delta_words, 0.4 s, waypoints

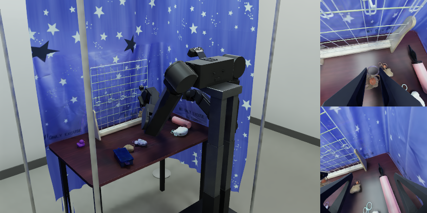R 143 653 1994, -60 35 72, 80 30 52, 99. L -116 688 1896, -31 76 57, 86 -3 51, 30. Camera 881, 0 34 94, 100 0 0

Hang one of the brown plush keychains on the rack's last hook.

R right 1 down 2 near 1 L right 75 up 82 away 95 tipaway 24 cw 8 tipleft 14 close 3
